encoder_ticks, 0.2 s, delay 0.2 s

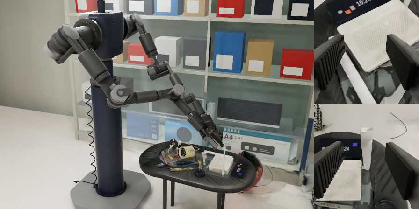R joints -49 86 38 -64 -5 60 58, 723 -159 187, 74 -6 -67, -8 -100 0, 48. L joints -121 -104 149 -33 2 18 -31, 708 -6 89, 59 -44 -68, -60 -80 0, 49. Camera 953 -1674 947, -33 88 -34, 94 35 0
1496,3022,2485,1318,1987,2725,2710,48,666,870,3745,1670,2073,2253,1697,49

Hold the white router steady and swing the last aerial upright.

1497,3020,2484,1311,1990,2731,2708,50,665,875,3750,1654,2066,2266,1699,50
